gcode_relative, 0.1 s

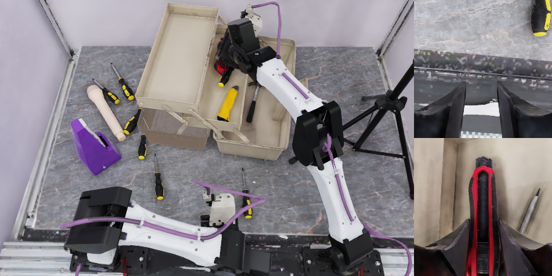R 590 3 157, 81 24 -54, -6 -88 -47, 35. L 48 13 78, 64 5 -77, 9 -100 1, 35. Camera -169 17 962, 50 3 -87, 2 -100 -3

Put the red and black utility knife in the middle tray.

T1 G91 G1 X0.0 Y0.0 Z0.0 A0.0 B0.0 C0.0 S0.0
T2 G91 G1 X0.0 Y0.0 Z0.0 A0.0 B0.0 C0.0 S34.1
